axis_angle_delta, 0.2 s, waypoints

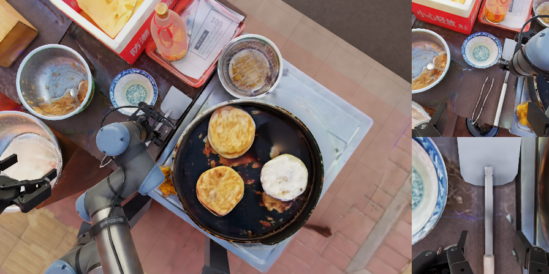R 516 176 75, 14 -4 -99, -29 -96 0, 55. L 375 309 427, 47 -2 -88, 0 -100 2, 88. Camera 557 -31 953, -1 2 -100, 33 -94 -2

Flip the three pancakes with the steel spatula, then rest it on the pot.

right position: 0.0 0.0 -1.7; rotation: -0.21 0.98 0.02 0.6; gripper: 2.6
